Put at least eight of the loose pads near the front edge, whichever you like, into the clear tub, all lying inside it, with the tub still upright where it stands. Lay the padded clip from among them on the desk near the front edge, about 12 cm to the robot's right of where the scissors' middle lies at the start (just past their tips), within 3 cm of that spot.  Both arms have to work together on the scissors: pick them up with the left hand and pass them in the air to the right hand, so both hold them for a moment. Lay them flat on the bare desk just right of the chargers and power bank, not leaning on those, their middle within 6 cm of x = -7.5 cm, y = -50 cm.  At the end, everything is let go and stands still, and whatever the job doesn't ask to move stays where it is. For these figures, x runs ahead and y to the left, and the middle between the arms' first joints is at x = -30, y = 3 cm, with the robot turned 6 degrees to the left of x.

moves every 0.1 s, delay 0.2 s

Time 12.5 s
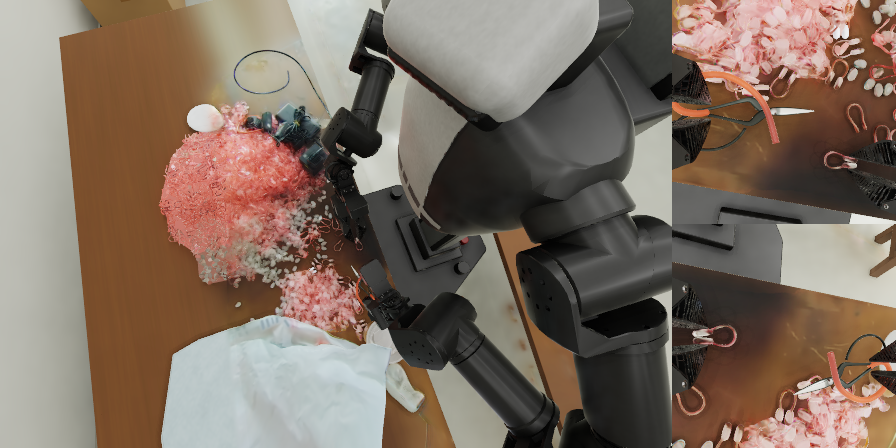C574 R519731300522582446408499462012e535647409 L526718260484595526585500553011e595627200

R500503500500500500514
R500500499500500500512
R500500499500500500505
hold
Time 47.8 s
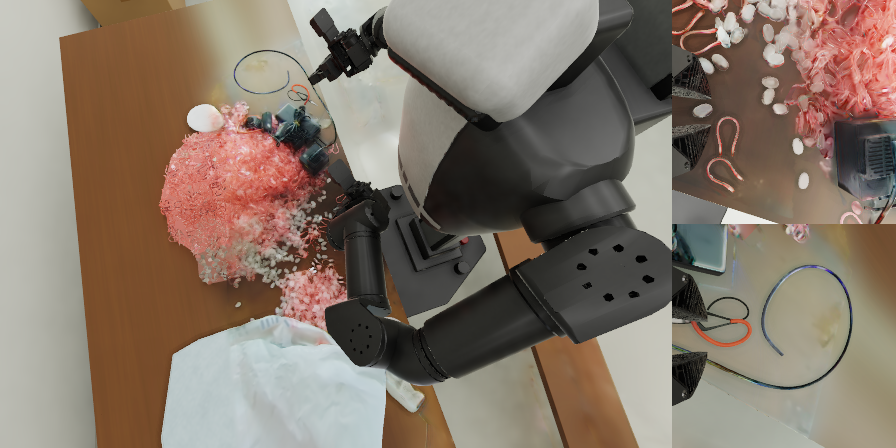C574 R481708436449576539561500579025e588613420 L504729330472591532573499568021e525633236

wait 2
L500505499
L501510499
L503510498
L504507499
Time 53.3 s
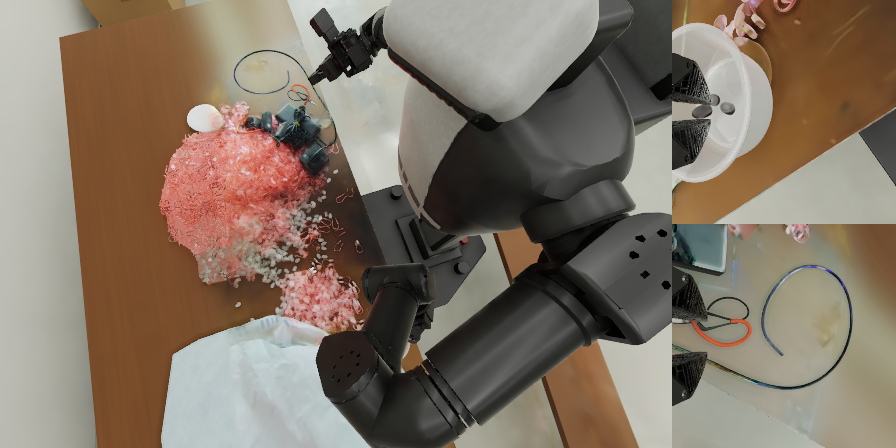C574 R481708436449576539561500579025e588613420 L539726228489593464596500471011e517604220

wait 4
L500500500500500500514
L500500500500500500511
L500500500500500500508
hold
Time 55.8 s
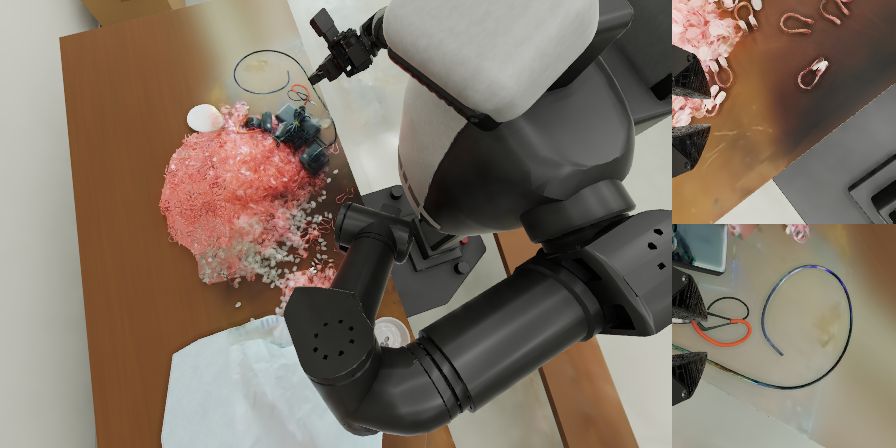C574 R481708436449576539561500579025e588613420 L521715277500600495593498463020e508590231

L468511558512502496500e500524507
L471513560513502495500
L469514558512502495500
L468516557511502495500e503536518
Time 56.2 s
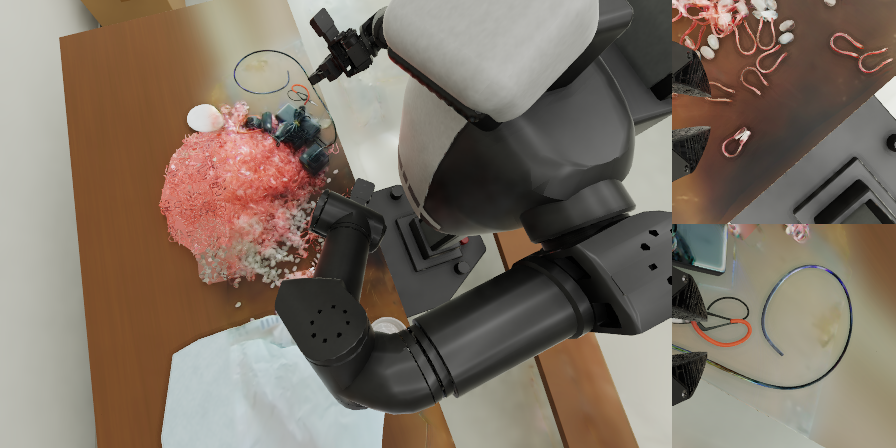C574 R481708436449576539561500579025e588613420 L508719302508599513591499459025e507596236

L468517557511502496500e507544519
L472518558512501495500
L477514548510501495500
L480511535507500497500
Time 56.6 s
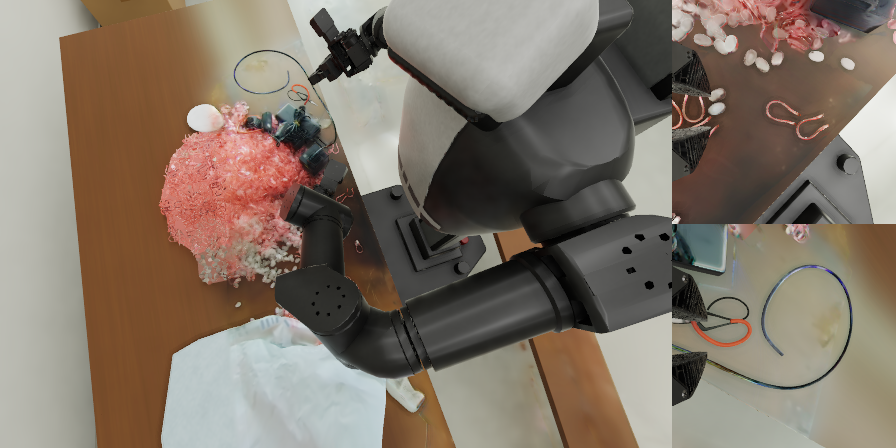C574 R481708436449576539561500579025e588613420 L496725325516594529589499455025e508609243

L490507522505498498500
L497503514503498498500
L498500505
L500499503
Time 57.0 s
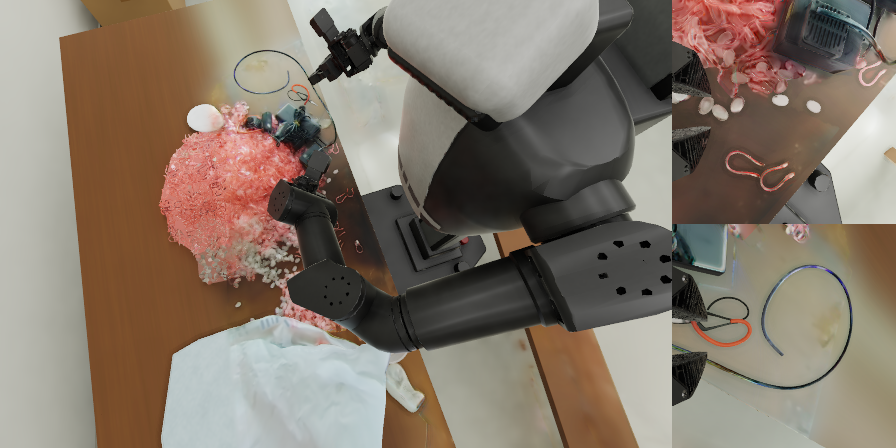C574 R481708436449576539561500579025e588613420 L489729337520591536589499454025e513622250

hold
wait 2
L499505500
L497511499
L498511499
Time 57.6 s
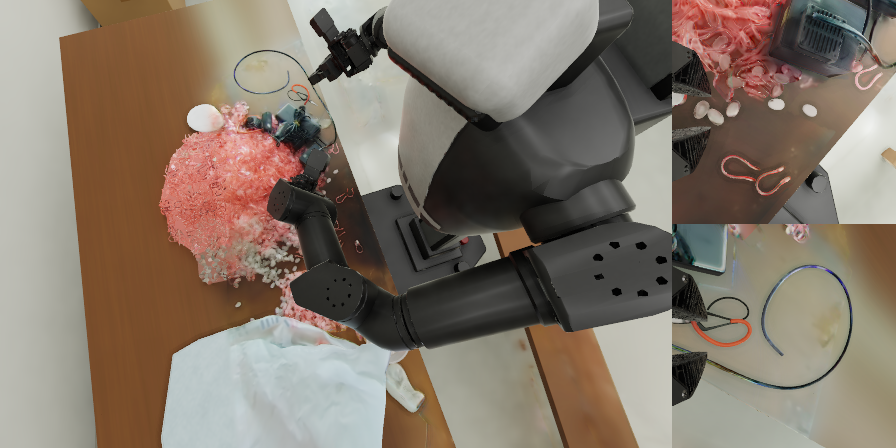C574 R481708436449576539561500579025e588613420 L489729338520591537589499454025e514625251

L500507500
L500505501
L499506500
L500503501501500500475
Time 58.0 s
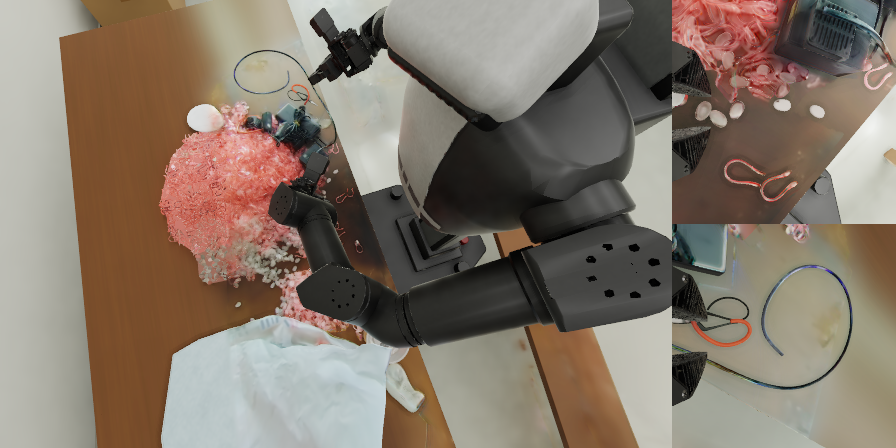C574 R481708436449576539561500579025e588613420 L488733337520591537589499454025e516628252

L500501500500500500475
L500501499500499500484
L499501499500499500486
L499501499500500500486
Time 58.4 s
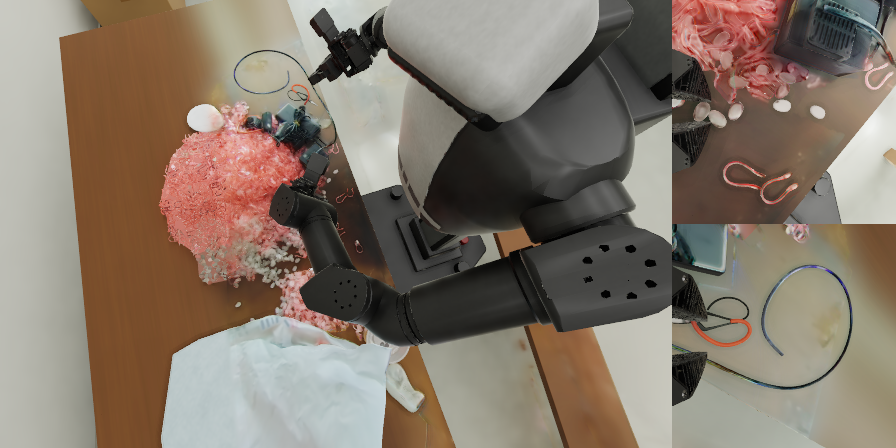C574 R481708436449576539561500579025e588613420 L489733338520591537589500454015e517630252

L500501499500500500486
L500494498
L500487497
L500483498
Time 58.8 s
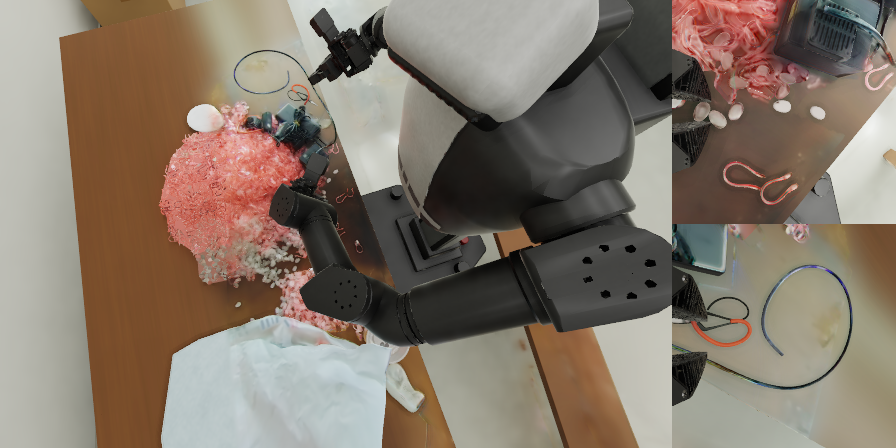C574 R481708436449576539561500579025e588613420 L489733338520591538589500454015e517630251

L500483500
L500490500e503503495
L499495501e504505498
L501499502
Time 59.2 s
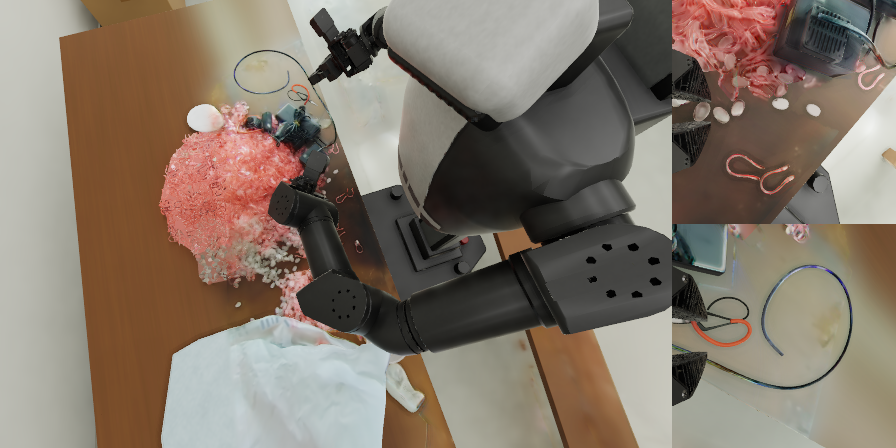C574 R481708436449576539561500579025e588613420 L488728336519591537589500454015e517628248

L501499502
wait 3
L502498496498499500490
L504497491497498501490
L510492475493495503490
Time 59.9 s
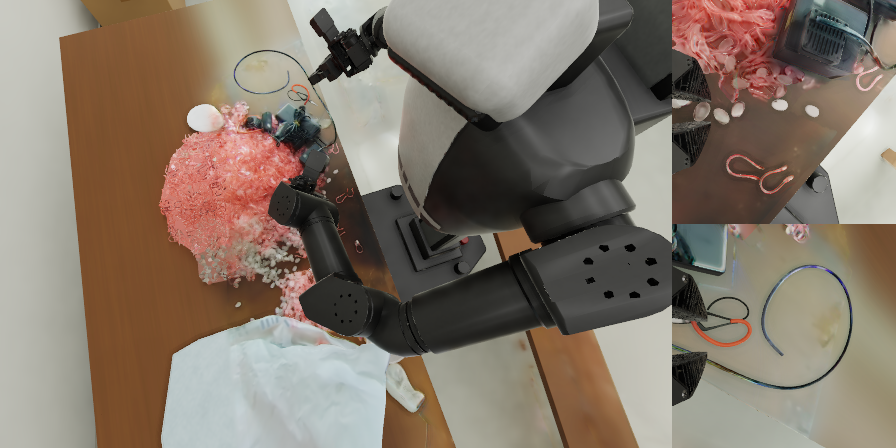C574 R481708436449576539561500579025e588613420 L489728336520591537589499455015e518629247

L515490461488493504490
L522486452485492504490
L525484446484490505490e507496475
L527484444483490506490e508499479
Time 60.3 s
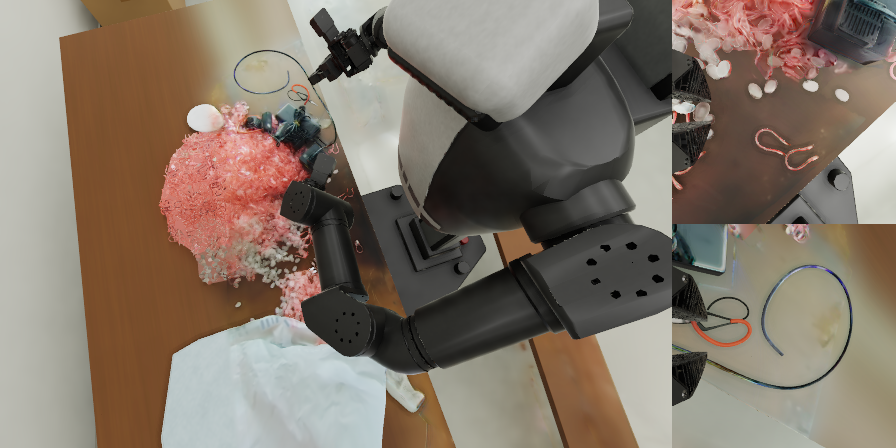C574 R481708436449576539561500579025e588613420 L493724324513596526593497464015e518627240

L530485445483489505490
L531486446484490505490
L529488444487493503490
L519494468491496502490
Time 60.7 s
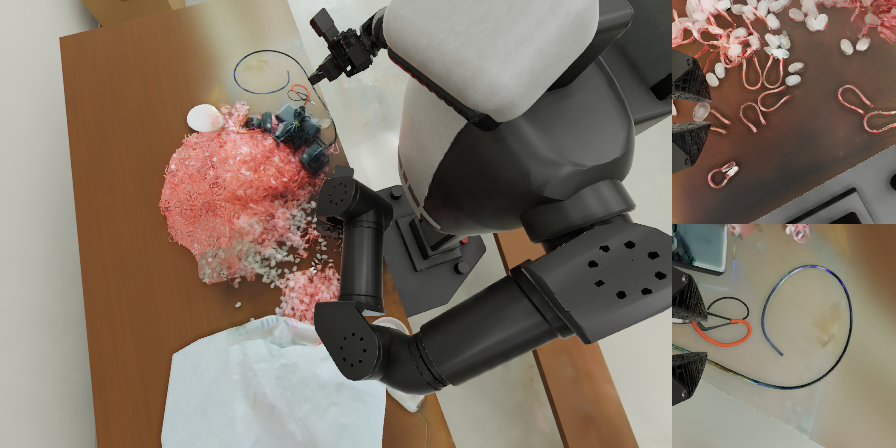C574 R481708436449576539561500579025e588613420 L503718300502600501598498481015e520625233

L513493464492499505490e475458502
L519487455492502505490e484460490
L530485436492504504490e497463472
L536486427492505503490e509469461
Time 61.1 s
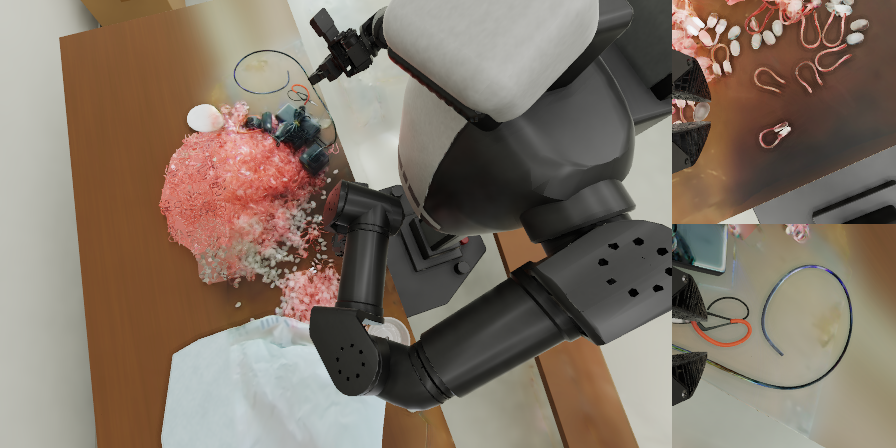C574 R481708436449576539561500579025e588613420 L512717286501600492599498484015e518618228

L534492433493505502490
L533495441494505501490
L535496440494505500490
L535496441494505500490e512469475
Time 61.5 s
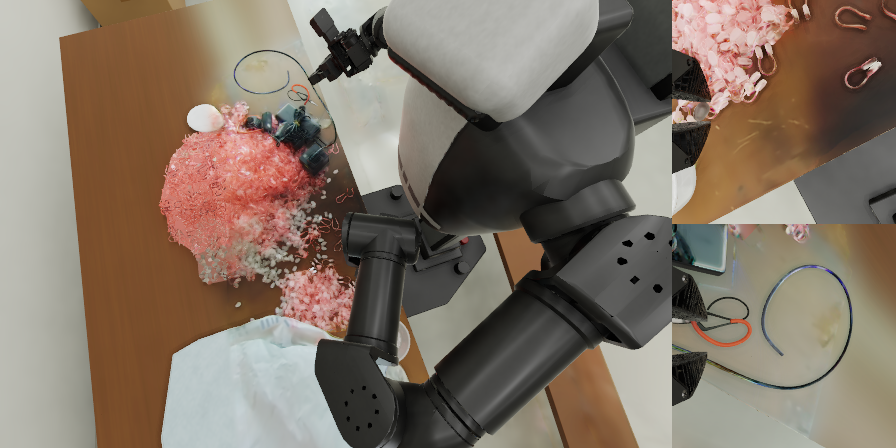C574 R481708436449576539561500579025e588613420 L525713260495598482597501477015e521607216

L529506450495504500490e504473487
L520515457496503500490
L510525469497501499490
L504531478
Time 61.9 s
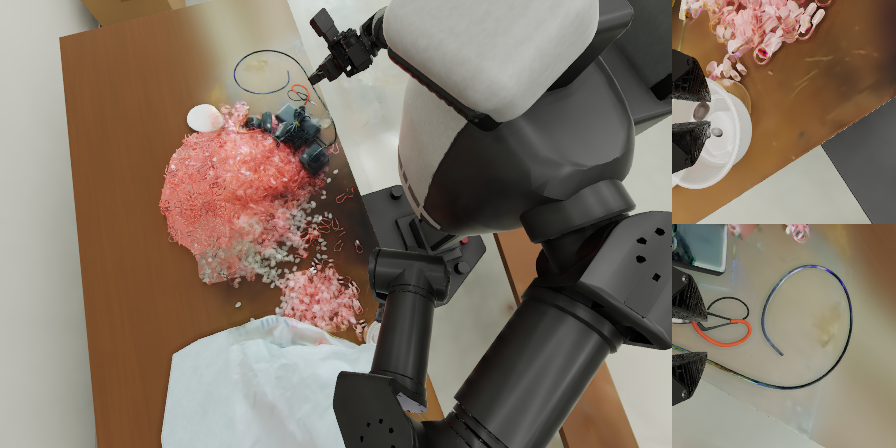C574 R481708436449576539561500579025e588613420 L536714241492597478596501471015e525599208

L499526487
L502519490e492506510
L500510495e493502508
L499503496
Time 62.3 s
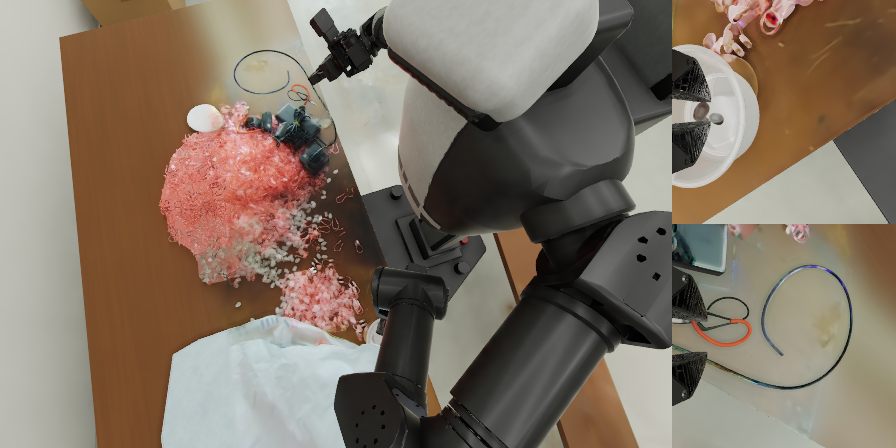C574 R481708436449576539561500579025e588613420 L538724234493597476596500471015e525600209

L499501498
L499501498
L499500498
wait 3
L500500500500500500514
L500500500500500500507
hold
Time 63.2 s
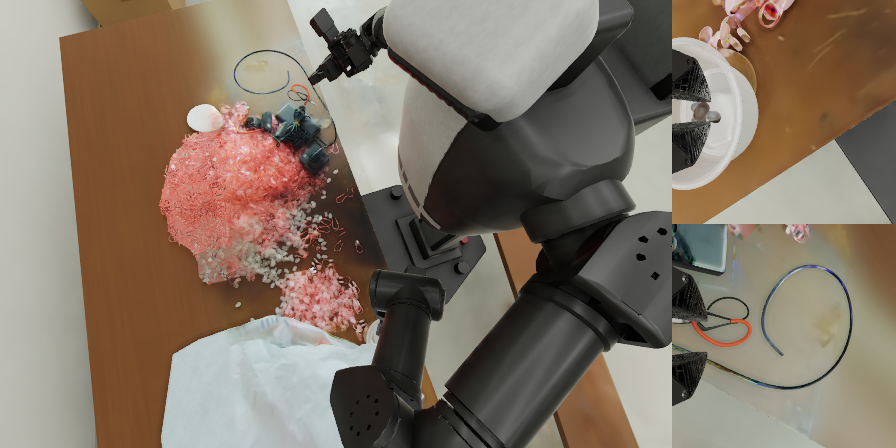C574 R481708436449576539561500579025e588613420 L538726233493597475596499471016e523600210

hold
hold
hold
L500492502
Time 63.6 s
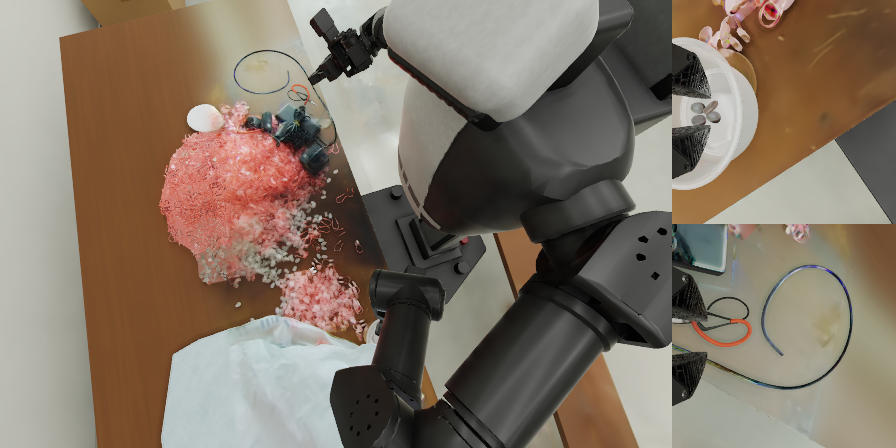C574 R481708436449576539561500579025e588613420 L538726233493597475596499471022e523600210

L501483504
L500471513
L499463519
L488473538506501500500e485481513
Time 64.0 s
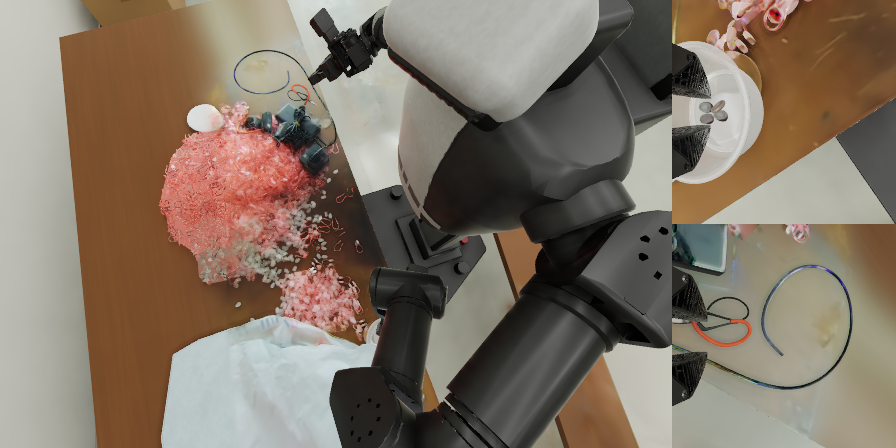C574 R481708436449576539561500579025e588613420 L538721233494596474596498471022e523598210

L479486553510501498500e477476523
L470495558511503498500
L469501559511502498500
L469503560511502498500
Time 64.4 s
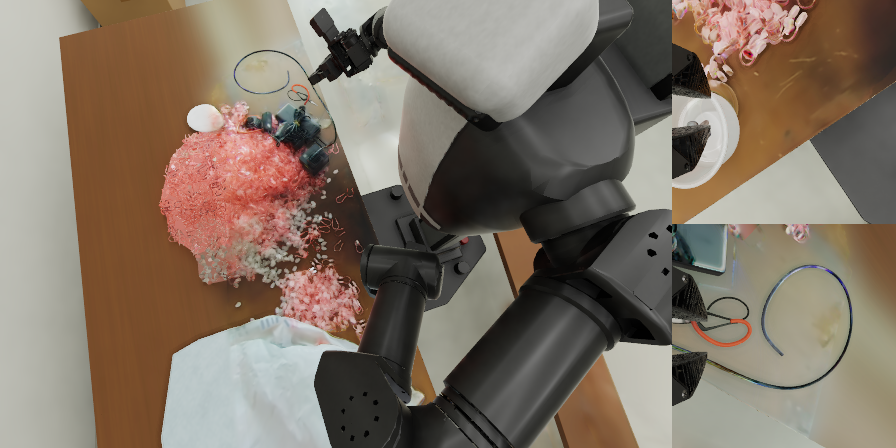C574 R481708436449576539561500579025e588613420 L534712249497599483595498470022e518591215

L469504561511502498500
L470505560511501498500
L471506560511501498500e493514515
L472508560511501497500e495520514
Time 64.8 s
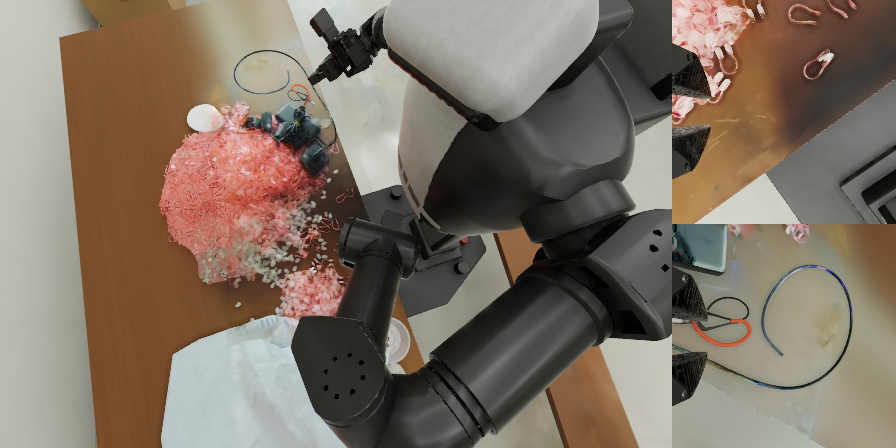C574 R481708436449576539561500579025e588613420 L523714274501600499595498468022e512589224

L473509561511501496500
L471511560510501497500
L470513559510501497500
L472515558510501497500e501535519
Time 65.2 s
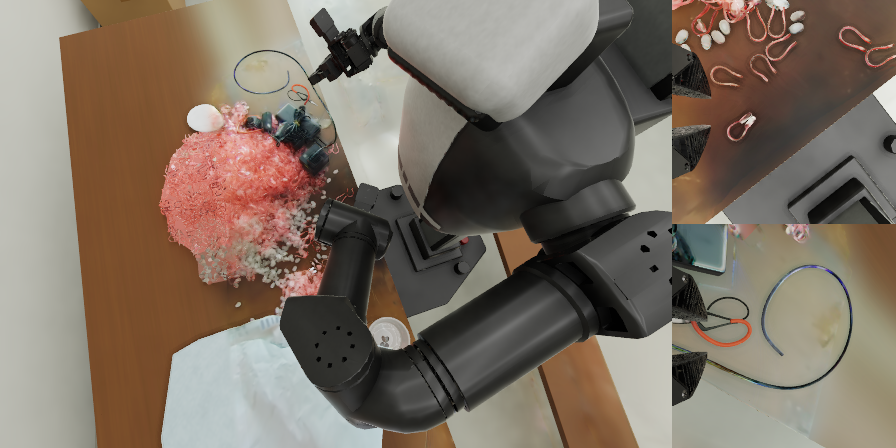C574 R481708436449576539561500579025e588613420 L512717298507599514594499465022e509596231

L471516557510501497500e504540519
L475517559511500495500
L473517558510500496500
L477514545508500497500
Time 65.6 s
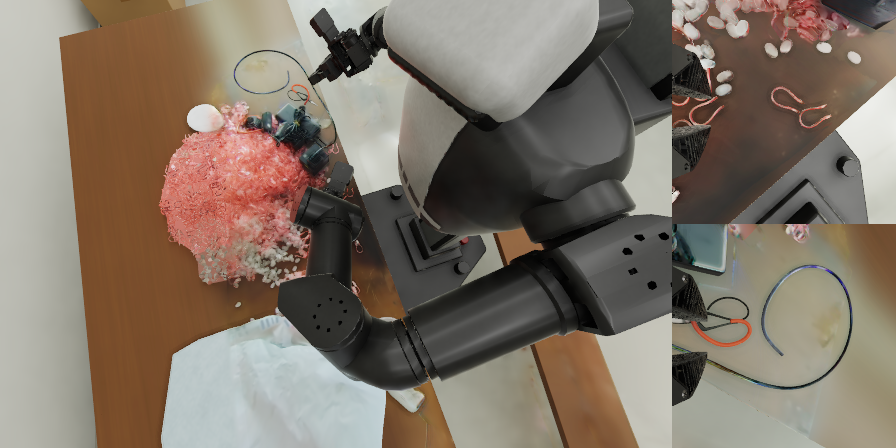C574 R481708436449576539561500579025e588613420 L499724325514594530593499462022e509610241

L483511535506500498500e518543515
L491507520504498498500
L498502512503497498500
L498500504
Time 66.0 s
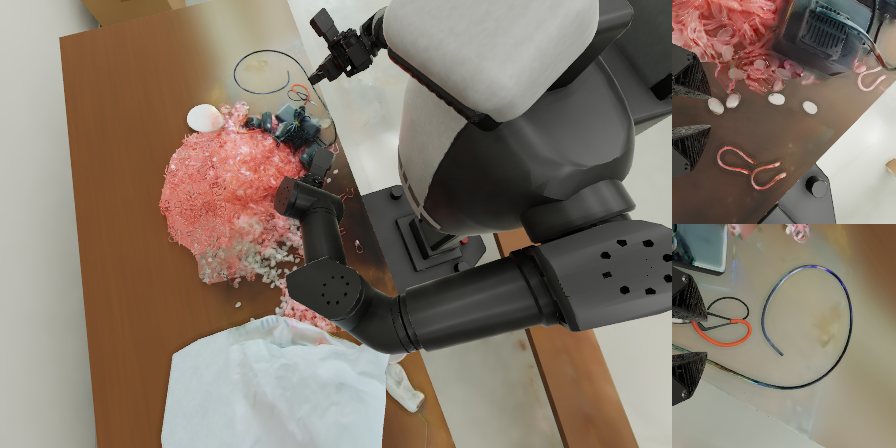C574 R481708436449576539561500579025e588613420 L492728338516591537592500461022e512620250

L500500502
hold
hold
hold
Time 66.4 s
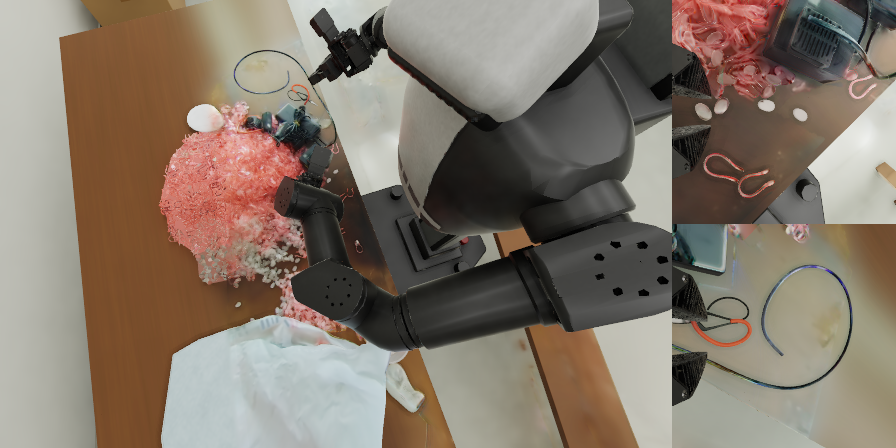C574 R481708436449576539561500579025e588613420 L491729340516591539593499462022e514624250

L499505499
L499511499
L500510499
L502507501
L500505501
L501505501
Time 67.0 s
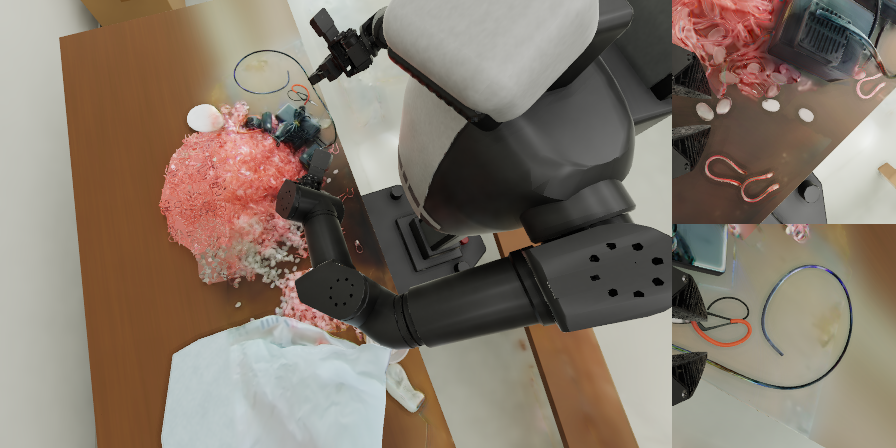C574 R481708436449576539561500579025e588613420 L491732340516591539593499462022e515627251

L500503500500500500479
L500501500500500500479e504506499
L500501500500500500486e504505499
L501501500501499499486
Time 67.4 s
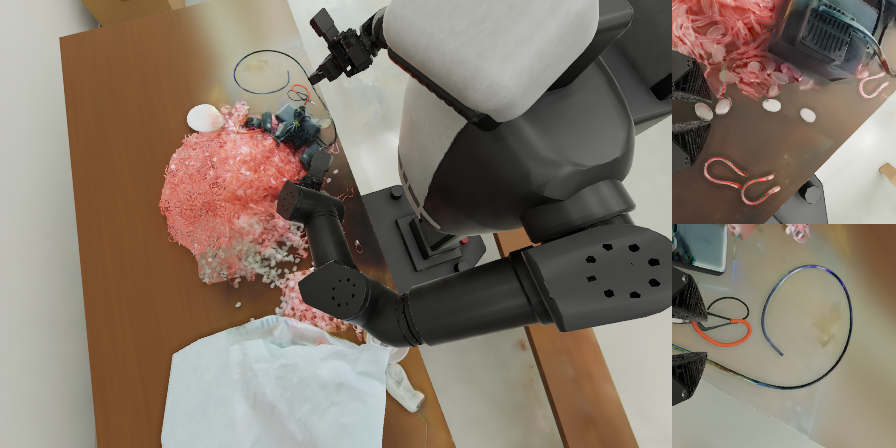C574 R481708436449576539561500579025e588613420 L491733340516591538592500462015e516629252

L500501499500500500486
L500494497
L500487497
L501483499
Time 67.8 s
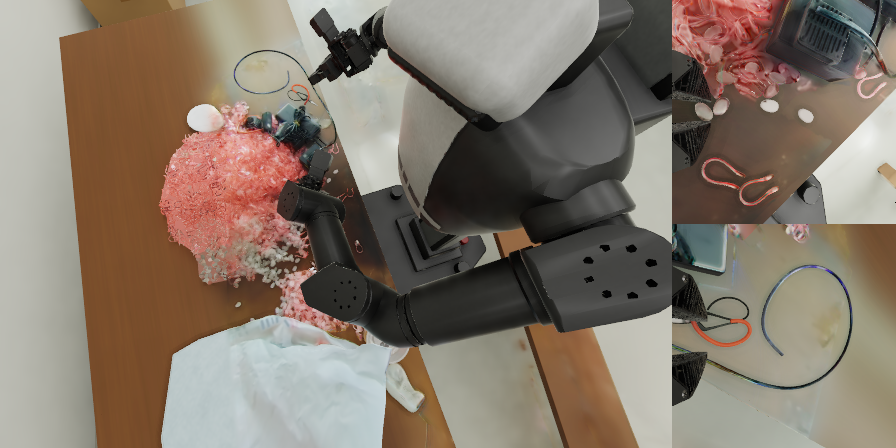C574 R481708436449576539561500579025e588613420 L491733340516591538593499462015e517629251

L500483500
L500490500e503503494
L500496501e505506497
L502499502
